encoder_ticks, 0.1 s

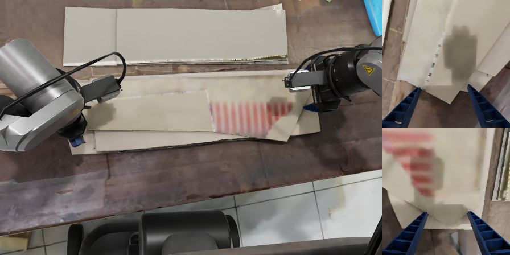R joints -47 -63 60 -91 109 -68 34, 359 -283 33, -1 4 -100, 100 8 0, 68. L joints -34 67 -54 -108 -117 -67 -76, 296 274 32, 4 -7 -100, -88 -47 0, 79. Camera 159 202 845, 14 -23 -96, -4 -97 23
1509,1330,2730,1018,3289,1276,2440,68,1657,2809,1437,815,715,1281,1186,79

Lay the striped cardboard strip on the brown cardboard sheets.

1510,1324,2726,1023,3281,1279,2431,67,1661,2819,1441,814,724,1289,1197,85
